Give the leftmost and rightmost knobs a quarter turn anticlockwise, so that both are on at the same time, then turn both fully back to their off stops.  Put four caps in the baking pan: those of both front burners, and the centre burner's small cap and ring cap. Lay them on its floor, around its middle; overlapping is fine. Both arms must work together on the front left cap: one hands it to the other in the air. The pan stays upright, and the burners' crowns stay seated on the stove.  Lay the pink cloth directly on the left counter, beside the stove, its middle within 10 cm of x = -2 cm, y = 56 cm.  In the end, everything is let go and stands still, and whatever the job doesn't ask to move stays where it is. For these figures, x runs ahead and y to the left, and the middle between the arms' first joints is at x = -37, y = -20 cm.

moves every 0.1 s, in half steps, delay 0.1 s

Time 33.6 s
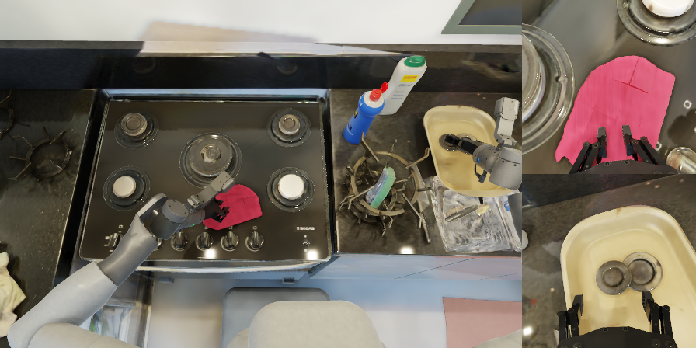C568 R643720361515575564597501477071e641676239 L472756324540584538569500428011e395687240

R489378453504494498500 L494508496498500502490
R492406463502496498500 L496508494498500502490
R494428474502496498500 L496508494498500502490
R497462488 L496508494
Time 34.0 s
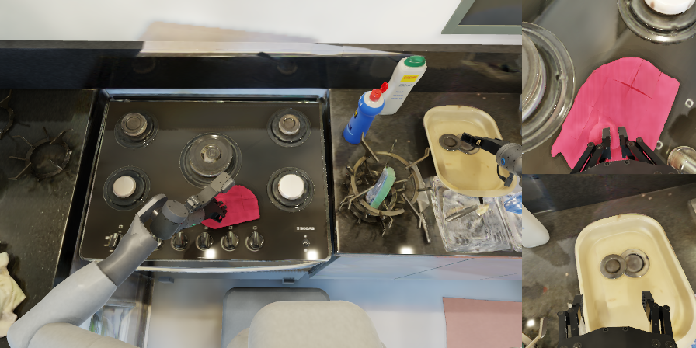C568 R640702353512575565598501481071e644669233 L471756324539584538569500428011e395687240

R502480496 L496508494
R500496500 L496486494
R500496500 L496464494
R500496500 L500426500
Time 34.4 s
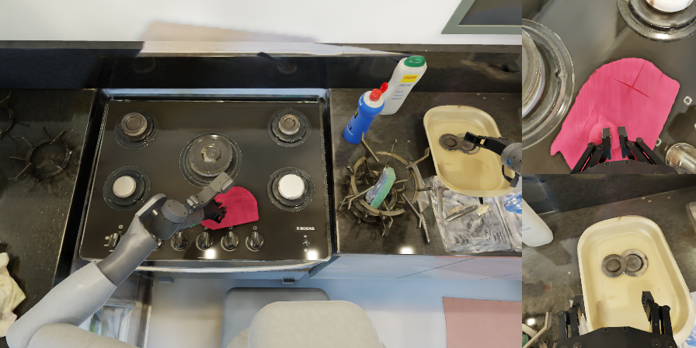C568 R641700353513575565598500481071e644668232 L471754322538585536569499428010e394686240

R500496500 L504396506
L503378510
L502374508e495464514
L502376508e493444516
